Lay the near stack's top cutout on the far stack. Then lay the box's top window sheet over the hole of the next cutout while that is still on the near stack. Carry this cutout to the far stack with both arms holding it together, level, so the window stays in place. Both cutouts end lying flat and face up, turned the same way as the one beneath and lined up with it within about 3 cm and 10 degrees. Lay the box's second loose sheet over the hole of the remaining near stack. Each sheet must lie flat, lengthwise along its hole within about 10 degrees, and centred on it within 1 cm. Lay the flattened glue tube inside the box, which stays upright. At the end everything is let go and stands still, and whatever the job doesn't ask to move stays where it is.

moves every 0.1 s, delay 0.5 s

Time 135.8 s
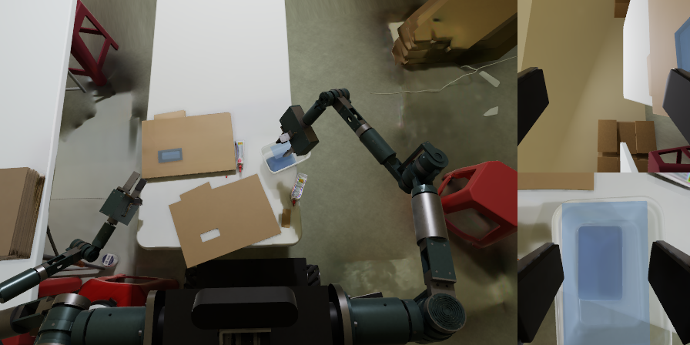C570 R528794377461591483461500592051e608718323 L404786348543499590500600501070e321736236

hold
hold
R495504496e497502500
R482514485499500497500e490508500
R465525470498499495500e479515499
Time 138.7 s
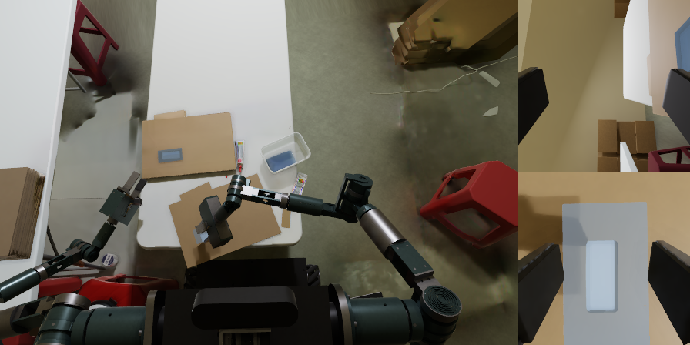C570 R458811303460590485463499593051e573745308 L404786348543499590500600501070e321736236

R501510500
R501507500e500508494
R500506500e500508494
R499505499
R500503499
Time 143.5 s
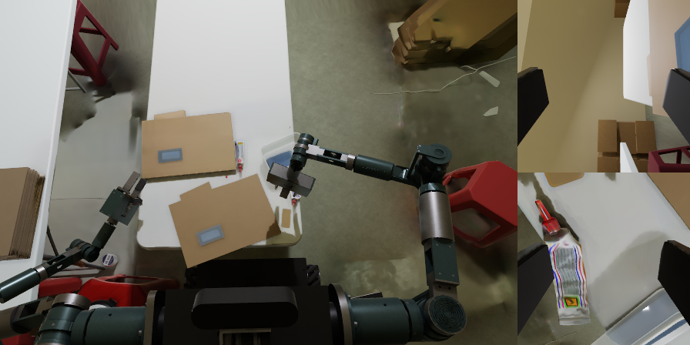C570 R534808342497600499407497537064e615712323 L404786348543499590500600501070e321736236

hold
hold
R501506499
R502512498
R503514496
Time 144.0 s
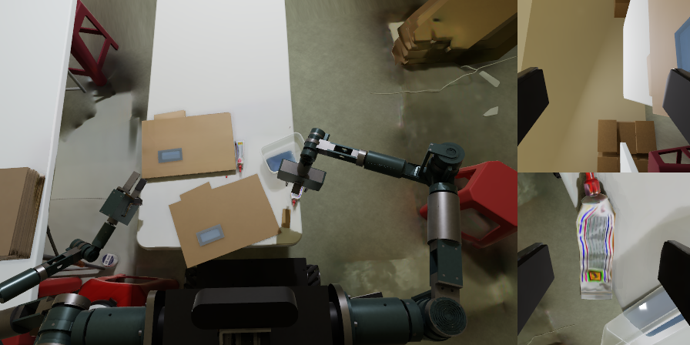C570 R541806345499600499405500532064e620708322 L404786348543499590500600501070e321736236

R503513496500501499500
R502513497
R501512497
R501512498
R501513499
R500514499
R500514499
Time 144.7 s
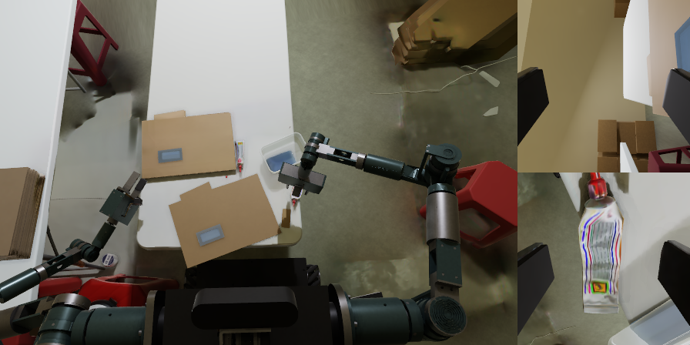C570 R542811344500600500405500532064e620710322 L404786348543499590500600501070e321736236

R500514499
R500512499
R500510499
R500507500
R500504500
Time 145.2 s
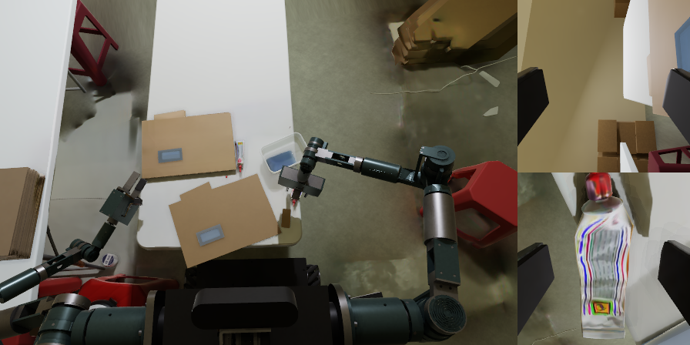C570 R543818343500600500406500533064e619714321 L404786348543499590500600501070e321736236

R500502500500500500495
R501501500500500500495
R502502500500500500490
R501500499500500500490
R501501499500500500490
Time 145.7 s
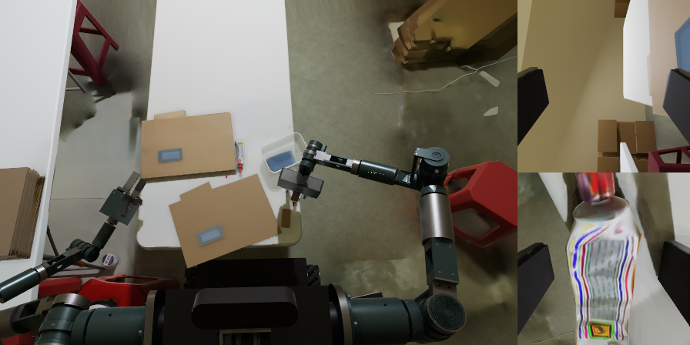C570 R542823343500600500406500533063e618717321 L404786348543499590500600501070e321736236

R501501500500500500490
R501500500500500500490
R501500499500500500490
R501501500500500500490
R500501500500500500495
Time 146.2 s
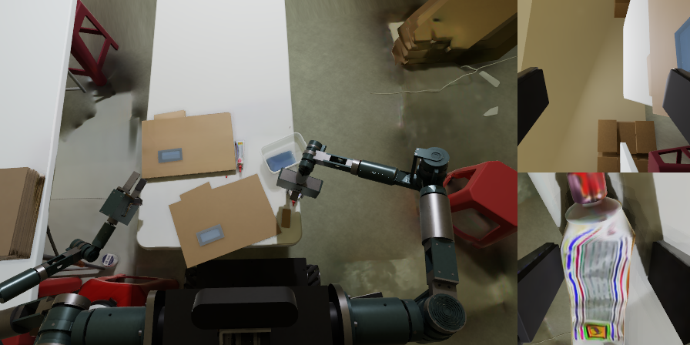C570 R541823344499600500405499533049e618717321 L404786348543499590500600501070e321736236

R500500500500500500495
R501496500500500500495
R501492500500500500505
R500489500
R499487501
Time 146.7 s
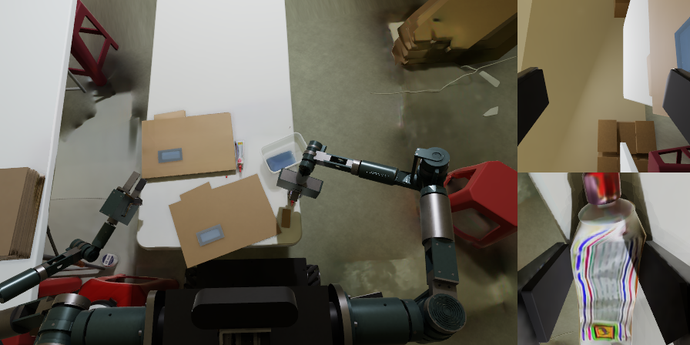C570 R541823343498600500405498532039e618717321 L404786348543499590500600501070e321736236

R499486501
R499485501
R499485501
R499490501
R499490501
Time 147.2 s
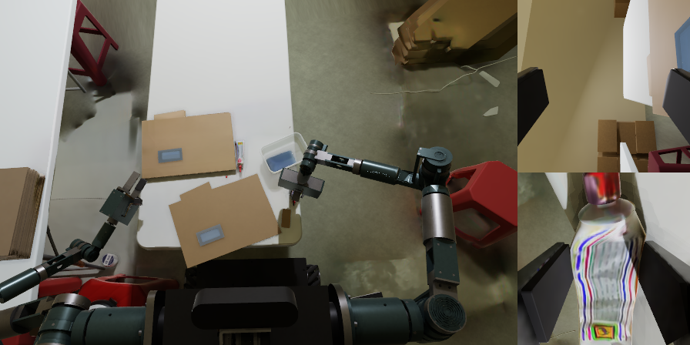C570 R543821343500600500405500532039e619715321 L404786348543499590500600501070e321736236

R500487501
R499485501
R499486501
R499486501
R500486501
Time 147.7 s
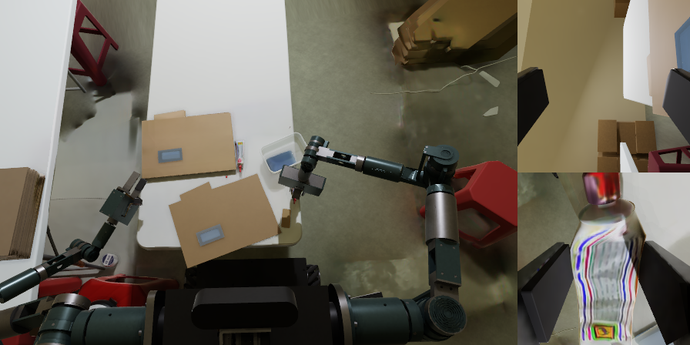C570 R543814343500600500405500532039e620712321 L404786348543499590500600501070e321736236

R500492501
R499498501
hold
hold
R498500504500502500500e497500501
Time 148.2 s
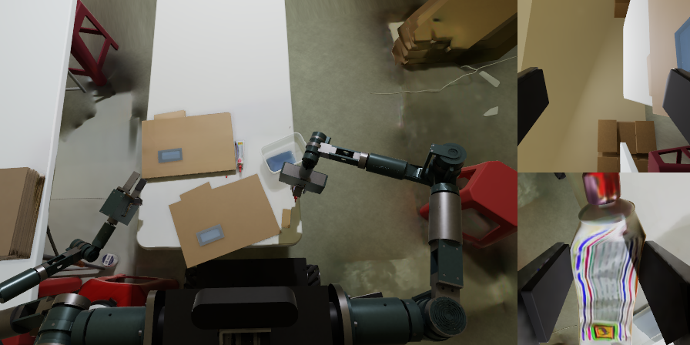C570 R543807343500600500405500532039e621708322 L404786348543499590500600501070e321736236

R494500516501507500500e490502503
R490500530502512500500e483504505
R485500539502517500500e475506506
R483500544501522500500e469507506
R483499544501524501500e467508505
R484500541500524501500e466508504
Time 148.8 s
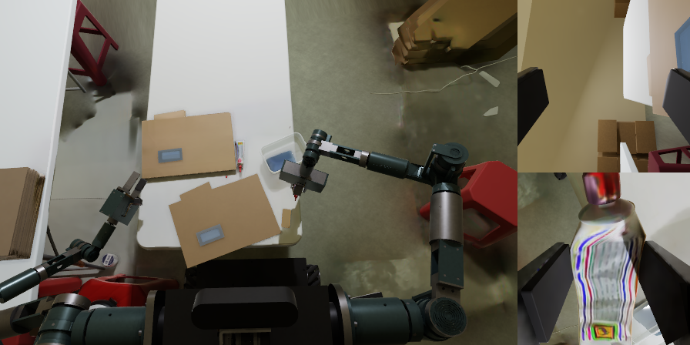C570 R542805345500600500407500536039e620707322 L404786348543499590500600501070e321736236

R486501535499524501500e465507502
R488502528499522501500e468506501
R491502522499519500500e472505500
R493502514499515500500e478504499
R495502506499508501500e488502499
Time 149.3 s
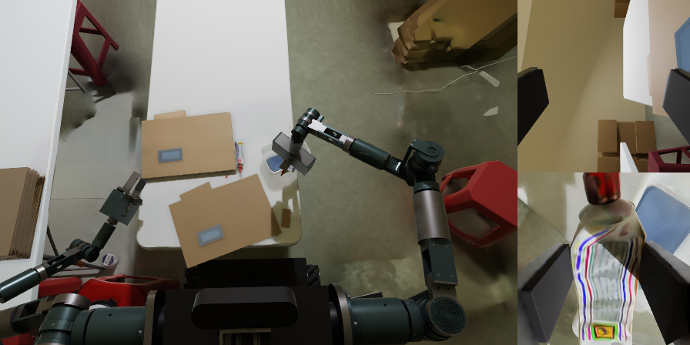C570 R535805367500600503427498568039e606710324 L404786348543499590500600501070e321736236

R498501502e496501500
hold
hold
hold
hold
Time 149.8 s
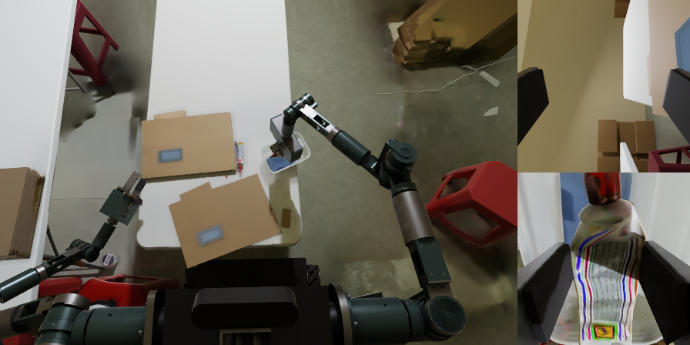C570 R529806379500600500455500589039e592713324 L404786348543499590500600501070e321736236

R499505500
R500512500
R500514500
R500514500
R500509499
R500509499
R500512500
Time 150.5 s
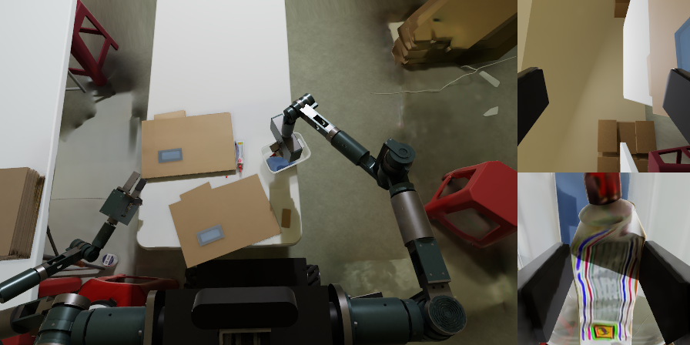C570 R529808380500600500457500590039e591714324 L404786348543499590500600501070e321736236

R500514500
R499514500
R499509499
R500507499
R500508500
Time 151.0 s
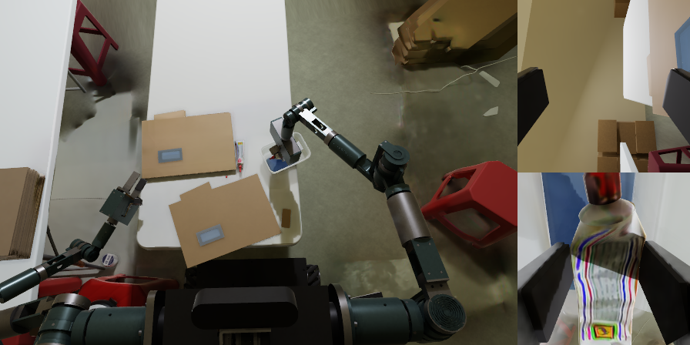C570 R529814380499600500457500590039e589717323 L404786348543499590500600501070e321736236

R500506500
R500503500
R500501500500500500514
R500501500500500500513
hold
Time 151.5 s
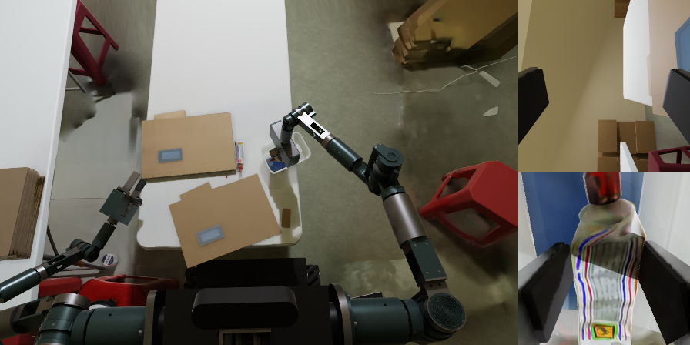C570 R529820380499600500457500590039e587720322 L404786348543499590500600501070e321736236

hold
hold
hold
R500494500
R500488500
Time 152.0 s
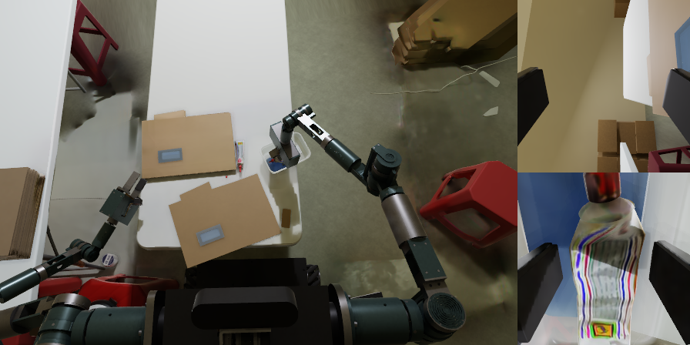C570 R529821380500600500457500590053e586721322 L404786348543499590500600501070e321736236

R500489501
R500489500
R501487500
R500486501
R500486501
R500486500
R500487501
